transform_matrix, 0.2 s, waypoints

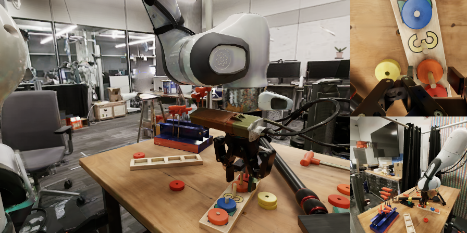R 458 -62 28, 0 0 -100, 1 100 0, 47. Camera 65 -308 277, 63 75 -21, 76 -65 -2
matrix: -1.000 0.009 0.001 0.458 0.009 1.000 -0.001 -0.062 -0.001 -0.001 -1.000 0.028; gripper: 0.047

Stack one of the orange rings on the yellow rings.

matrix: -1.000 0.009 0.003 0.459 0.009 1.000 0.000 -0.062 -0.003 0.000 -1.000 0.027; gripper: 0.006
